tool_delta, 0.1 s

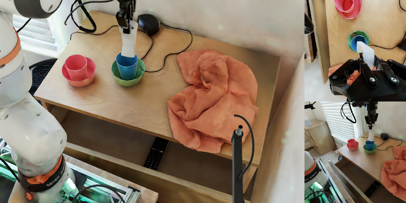R -79 849 926, 1 99 -13, 25 13 96, 29. Camera 1059, 0 80 59, 100 0 0

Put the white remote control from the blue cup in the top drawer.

R507494488500504497471
